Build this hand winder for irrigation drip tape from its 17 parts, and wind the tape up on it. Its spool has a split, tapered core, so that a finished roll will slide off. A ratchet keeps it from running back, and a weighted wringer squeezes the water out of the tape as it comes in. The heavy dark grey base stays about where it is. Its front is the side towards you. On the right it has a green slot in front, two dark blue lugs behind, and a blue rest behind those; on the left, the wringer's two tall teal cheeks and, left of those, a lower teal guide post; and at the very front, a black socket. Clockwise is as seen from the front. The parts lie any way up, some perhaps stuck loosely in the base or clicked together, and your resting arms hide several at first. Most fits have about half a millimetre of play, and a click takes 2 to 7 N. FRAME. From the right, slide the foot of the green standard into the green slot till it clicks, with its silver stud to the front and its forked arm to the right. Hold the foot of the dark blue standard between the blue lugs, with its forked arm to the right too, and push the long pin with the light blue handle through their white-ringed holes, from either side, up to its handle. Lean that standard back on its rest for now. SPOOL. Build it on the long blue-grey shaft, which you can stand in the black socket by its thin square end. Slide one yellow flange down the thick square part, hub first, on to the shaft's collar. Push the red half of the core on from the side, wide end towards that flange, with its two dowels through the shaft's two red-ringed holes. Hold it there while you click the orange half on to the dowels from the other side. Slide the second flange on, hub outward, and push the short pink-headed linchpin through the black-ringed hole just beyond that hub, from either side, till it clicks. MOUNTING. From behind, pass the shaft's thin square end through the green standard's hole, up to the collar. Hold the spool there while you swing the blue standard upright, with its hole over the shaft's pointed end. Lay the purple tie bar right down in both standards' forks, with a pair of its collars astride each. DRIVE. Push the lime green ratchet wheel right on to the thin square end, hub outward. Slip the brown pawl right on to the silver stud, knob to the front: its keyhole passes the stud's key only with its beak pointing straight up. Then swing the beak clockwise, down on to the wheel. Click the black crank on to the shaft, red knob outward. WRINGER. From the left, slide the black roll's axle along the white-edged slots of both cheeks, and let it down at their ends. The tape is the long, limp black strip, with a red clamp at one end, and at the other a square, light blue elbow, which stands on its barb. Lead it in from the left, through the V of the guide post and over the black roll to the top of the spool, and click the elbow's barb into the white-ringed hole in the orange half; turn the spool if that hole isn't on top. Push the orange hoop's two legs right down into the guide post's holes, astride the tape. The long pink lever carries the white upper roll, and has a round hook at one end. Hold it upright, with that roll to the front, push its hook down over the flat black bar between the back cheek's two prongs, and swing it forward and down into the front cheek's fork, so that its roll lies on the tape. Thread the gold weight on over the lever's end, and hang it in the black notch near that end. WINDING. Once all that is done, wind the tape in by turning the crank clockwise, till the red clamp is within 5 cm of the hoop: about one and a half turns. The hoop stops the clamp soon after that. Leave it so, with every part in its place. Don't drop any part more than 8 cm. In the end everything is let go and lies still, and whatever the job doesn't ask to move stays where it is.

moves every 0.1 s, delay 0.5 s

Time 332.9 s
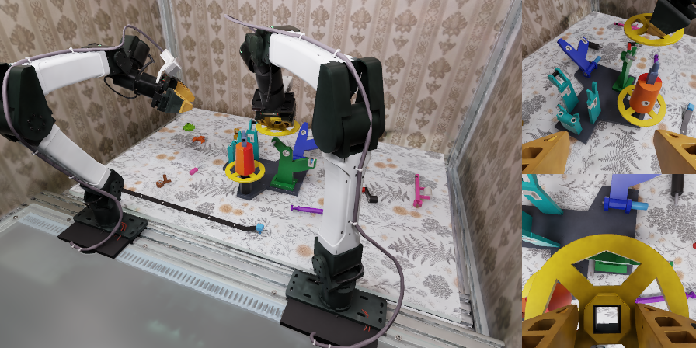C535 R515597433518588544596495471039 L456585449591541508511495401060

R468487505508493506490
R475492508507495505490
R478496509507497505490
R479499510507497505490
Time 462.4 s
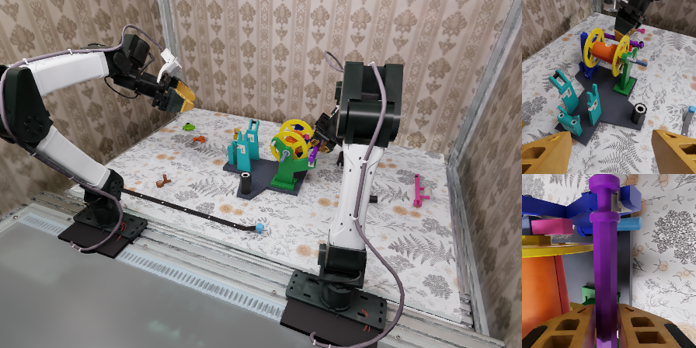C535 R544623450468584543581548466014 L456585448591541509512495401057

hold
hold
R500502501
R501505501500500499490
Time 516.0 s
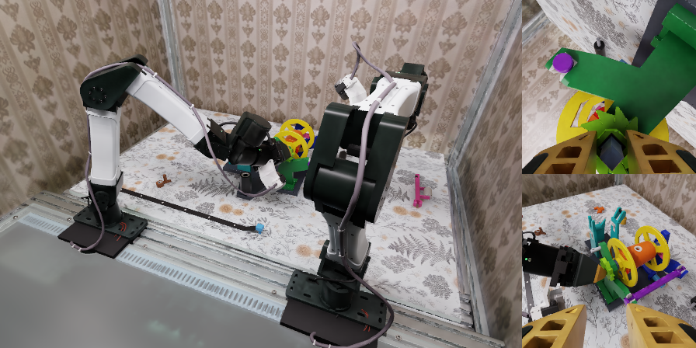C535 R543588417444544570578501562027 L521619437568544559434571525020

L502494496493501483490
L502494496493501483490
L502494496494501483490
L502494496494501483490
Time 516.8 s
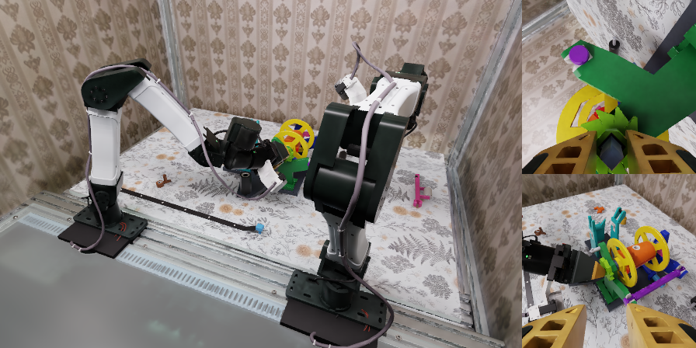C535 R543588417444544570578501562027 L520619437576534556449584519020

L500493496493501483490
L500494496493501484490
L499495496494501485490
L498496496494501486490
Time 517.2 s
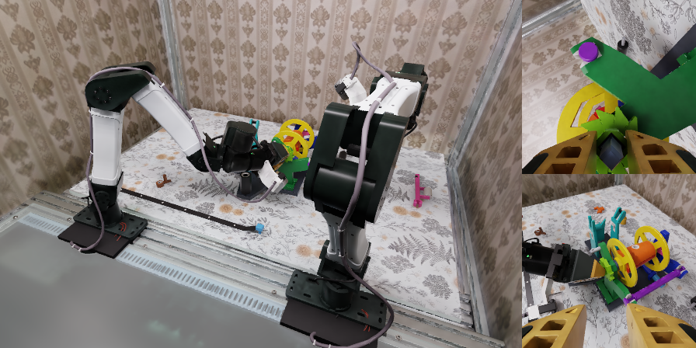C535 R543588417444544570578501562027 L520619437579528555458589516020

L498496497495502487490
L498497497495502489490
L498498497496501491490
L498498497497501493490
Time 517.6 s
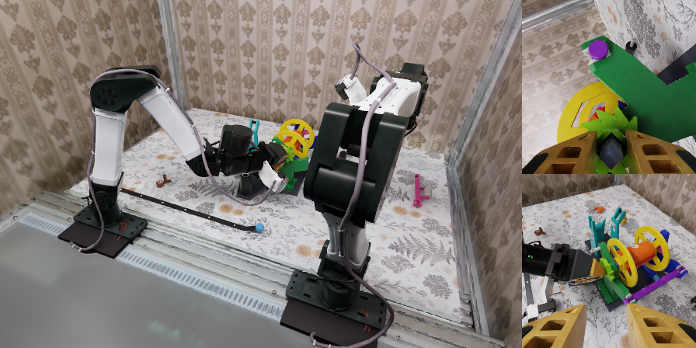C535 R543588417444544570578501562027 L521619437581522554467594512020

L498499497497501494490
L498499496497501494490
L498499496498501495490
L498498496498501495490
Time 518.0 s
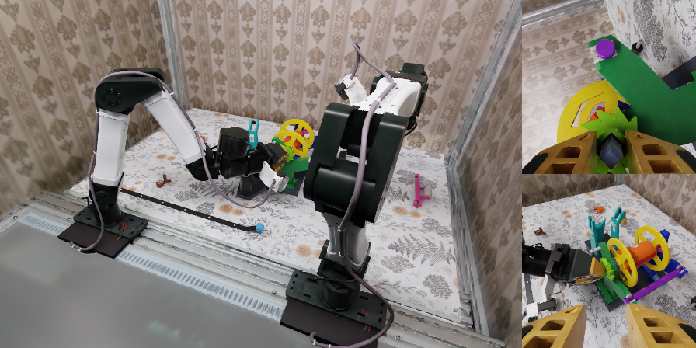C535 R543588417444544570578501562027 L521619437583517554474596509020

L498499497498502495490
L498499497498501496490
L499498497498501497490
L499498498
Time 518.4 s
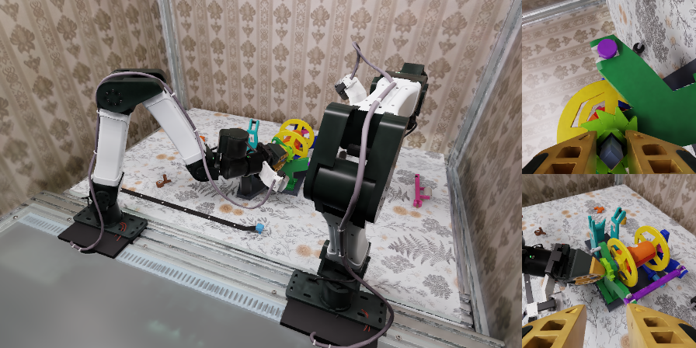C535 R543588417444544570578501562028 L521619437583516554476597509020

L499499498
L499499498
hold
hold
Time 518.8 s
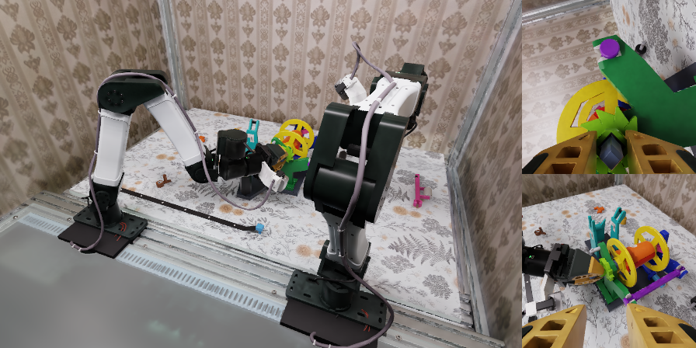C535 R543588417444544570578501562028 L520619437583514553479597507020

hold
L500499500501500500515
L499499500501500500515
L500499500501500500513
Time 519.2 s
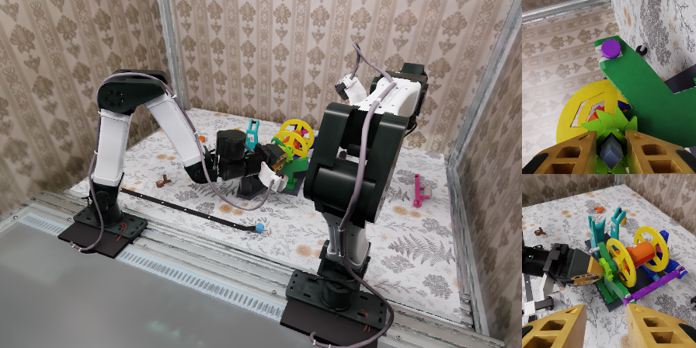C535 R543588417444544570578501562028 L520619437584514553480598507020

L500498500
L501497501
L501497501
L501497500
L501498500
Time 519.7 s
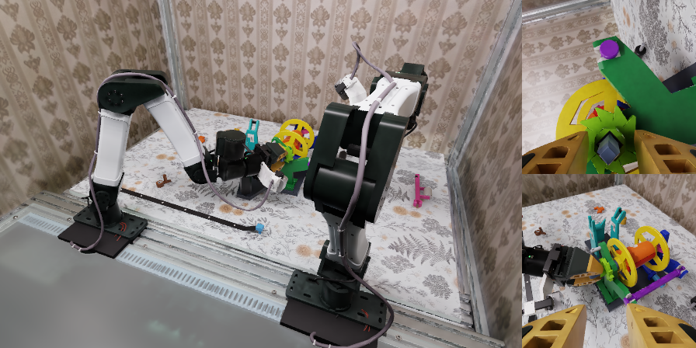C535 R543588417444544570578501562028 L520620437584514553480598506033

L501498500
L501498501
hold
hold
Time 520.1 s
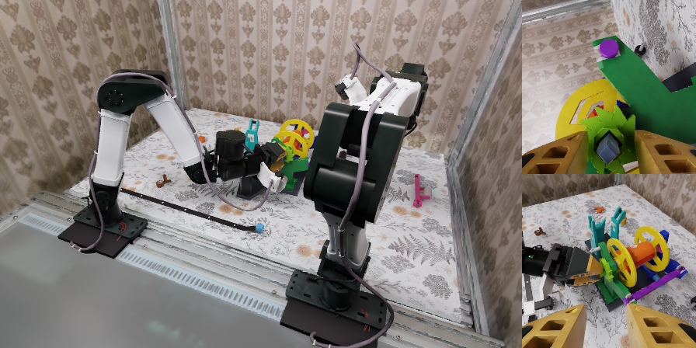C535 R543588417444544570578501562028 L520620437584514553480598506033

hold
L493495496500499499500
L487491493500499498500
L481489493499498497500
L483486493499498496500
L486486493500498496500
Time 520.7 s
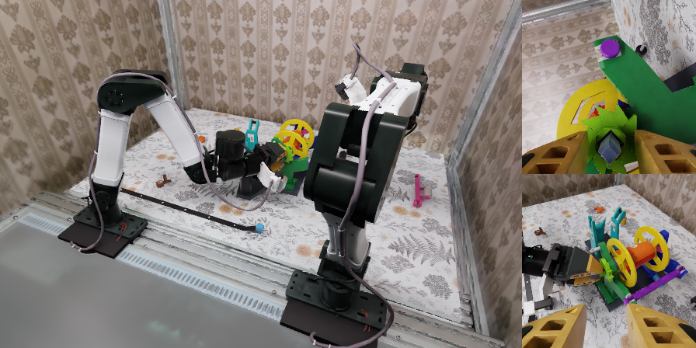C535 R543588417444544570578501562028 L520619437584514553480598507033

L488491493499498497500
L487496493
L488496494499498499500
L488494494499498499500
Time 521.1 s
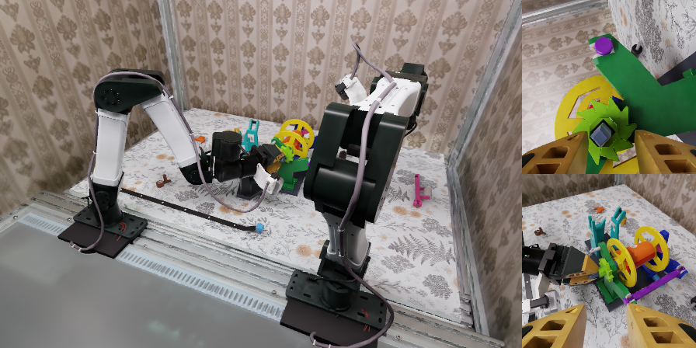C535 R543588417444544570578501562028 L517620436584514552479597507033

L488494495
L488495495499499499500
L490497496
L492496498
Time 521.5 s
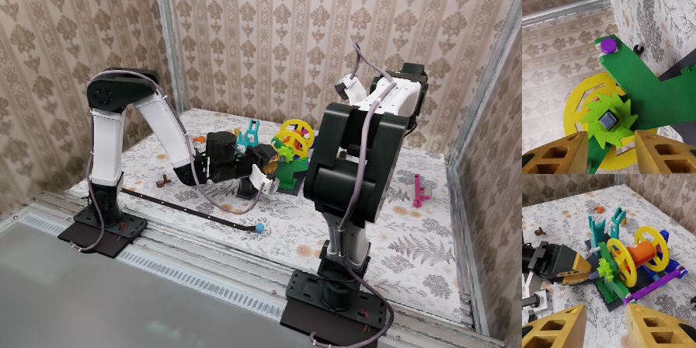C535 R543588417444544570578501562028 L514619433584514552479598508033

L495495499
L495494499
L495494499
L495494499
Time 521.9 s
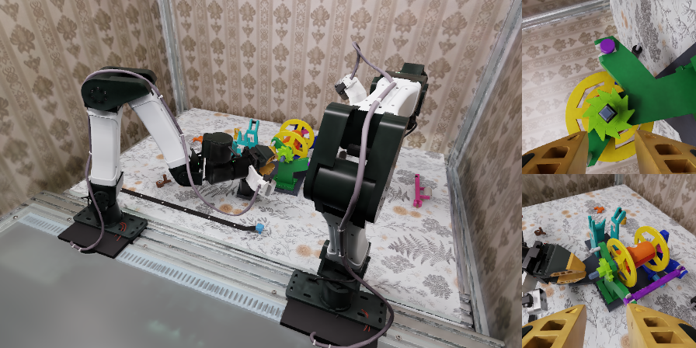C535 R543588417444544570578501562028 L512619432584514552479597508033

L496495499
L497498500
hold
L499502501
hold
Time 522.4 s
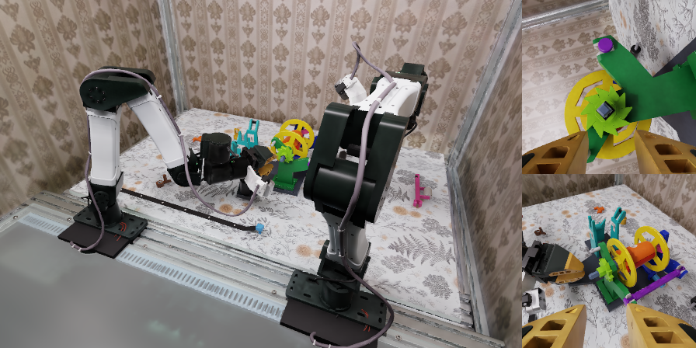C535 R543588417444544570578501562028 L511619431585514552479597508033

hold
hold
L486502495499498502500
L472504490498495504500
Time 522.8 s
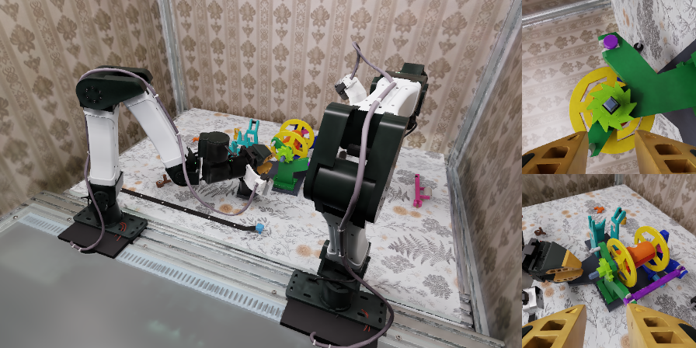C535 R543588417444544570578501562028 L511618431584513552480598507033

L474504491498496504500
L471504492495493505500
L467509495492491507500
L465515499489488509500
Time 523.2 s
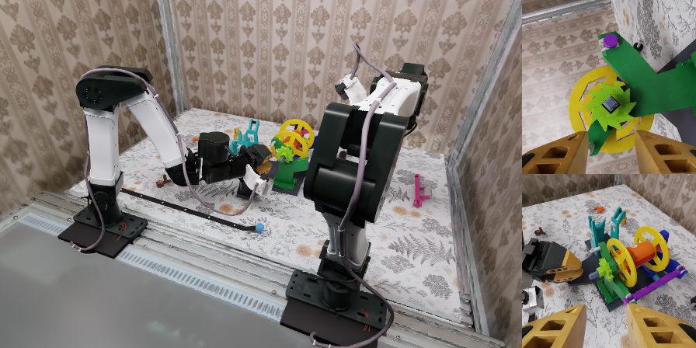C535 R543588417444544570578501562028 L510618431584514553480598507033

L468517505487486510500
L472522511486484511500
L472525511486484513500
L474521510486484512500
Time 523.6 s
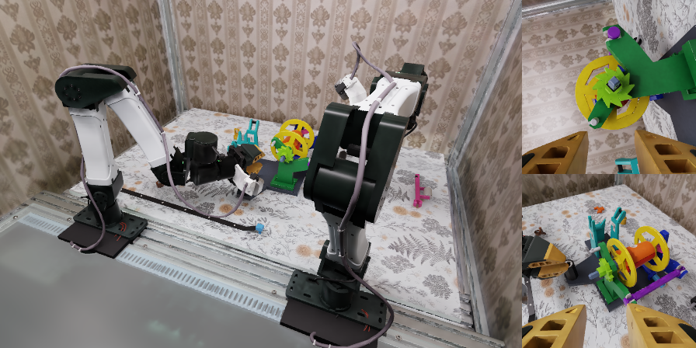C535 R543588417444544570578501562028 L502615427582514555481598503033

L476516510486485510500
L478512509486485509500
L477513508486485509500
L475513509485485510500
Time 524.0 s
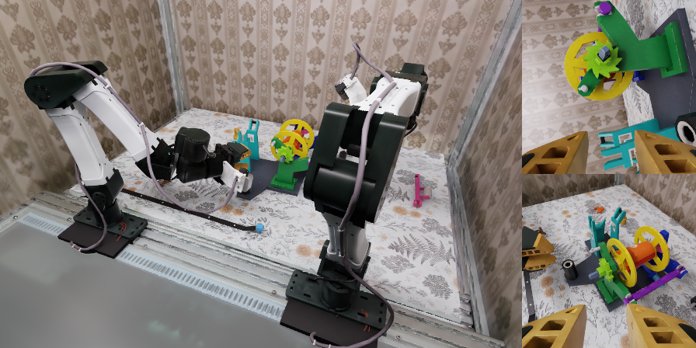C535 R543588417444544570578501562028 L493616427575524562479597488033

L472513510485484510500
L470512511484483510500
L468512512483482511500
L466514514482481511500
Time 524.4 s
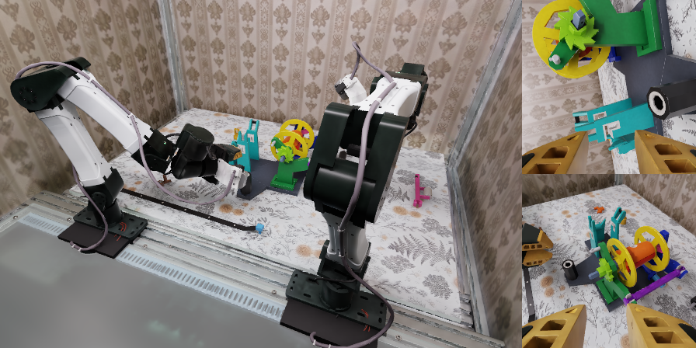C535 R543588417444544570578501562028 L486618429564537567477593471033

L464515512480481512500
L464515509479481511500
L464513507478481511500
L464513506478481511500
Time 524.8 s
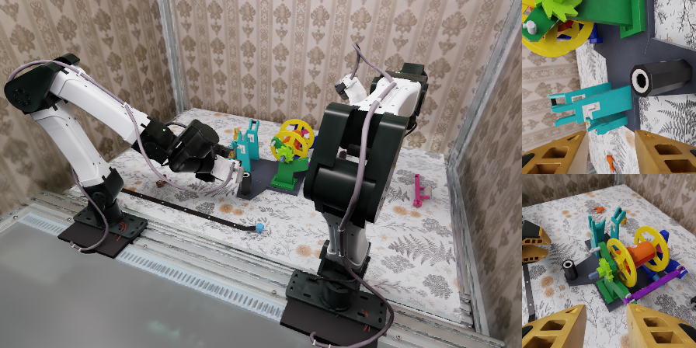C535 R543588417444544570578501562028 L481620430553549569479587455033

L463513505477481511500
L462515504477482512500
L462515503476482512500
L462515502476483513500
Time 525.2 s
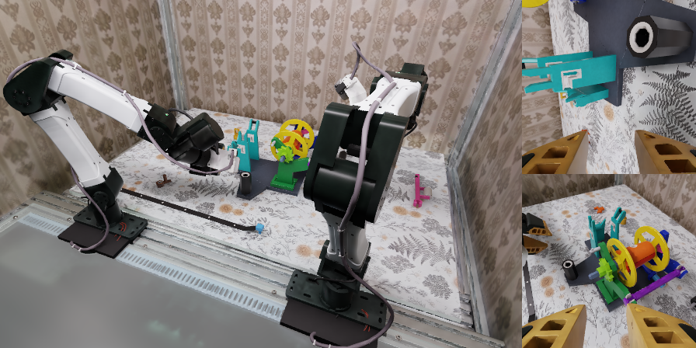C535 R543588417444544570578501562028 L473621434537563569486577438033

L463515501475483513500
L463515499475483513500
L463515498474483513500
L463513497474484512500
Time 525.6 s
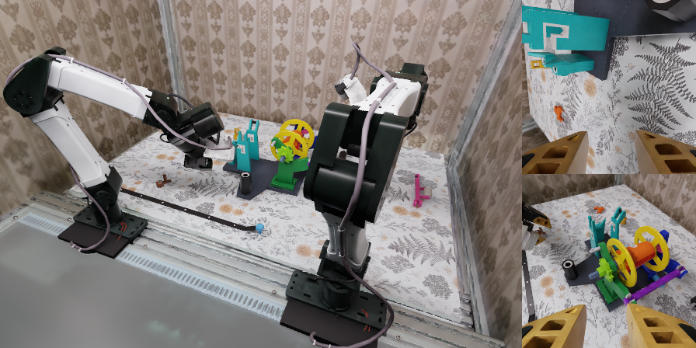C535 R543588417444544570578501562028 L465622438523575562498564423033

L463512496473485512500
L464511495473485512500
L465511493472485511500
L465510492472485511500
